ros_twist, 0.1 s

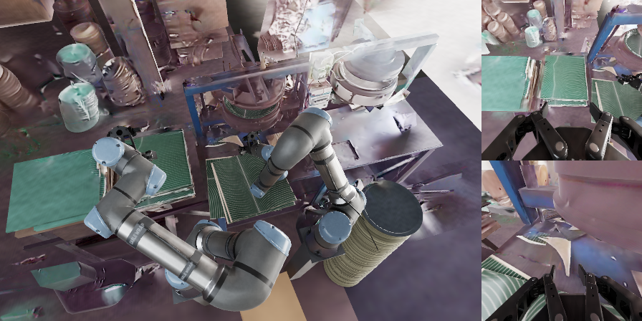R 618 -104 19, 71 23 -67, 31 -95 0, 52. L 375 373 425, 47 0 -88, 1 -100 1, 88. Camera -231 138 1261, 52 -13 -85, -26 -97 0

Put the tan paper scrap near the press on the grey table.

right_twist: {linear: {x: 0.026, y: 0.004, z: -0.008}, angular: {x: 0.00, y: 0.00, z: 0.06}}
right_gripper: {position: 0.045}
left_twist: {linear: {x: 0.000, y: 0.000, z: 0.000}, angular: {x: 0.00, y: 0.00, z: 0.00}}
left_gripper: {position: 0.088}
